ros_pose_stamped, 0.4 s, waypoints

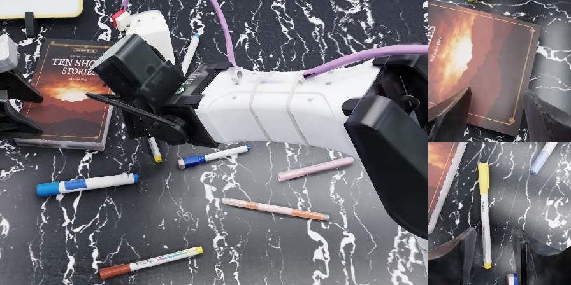R 350 76 65, 73 22 -64, 30 -95 2, 37. L 357 255 55, 15 -87 -46, -99 -16 -2, 56. Camera -117 -2 701, 54 -2 -84, -2 -100 1
right_pose: {position: {x: 0.3495, y: 0.0758, z: 0.0647}, orientation: {x: -0.895, y: -0.144, z: -0.418, w: 0.055}}
right_gripper: {position: 0.0367}
left_pose: {position: {x: 0.3573, y: 0.2549, z: 0.0549}, orientation: {x: 0.647, y: -0.558, z: 0.402, w: 0.330}}
left_gripper: {position: 0.0559}

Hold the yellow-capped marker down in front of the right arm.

right_pose: {position: {x: 0.3456, y: 0.0852, z: 0.0533}, orientation: {x: -0.899, y: -0.150, z: -0.408, w: 0.059}}
right_gripper: {position: 0.0361}
left_pose: {position: {x: 0.3459, y: 0.2451, z: 0.0625}, orientation: {x: 0.633, y: -0.560, z: 0.392, w: 0.363}}
left_gripper: {position: 0.0553}
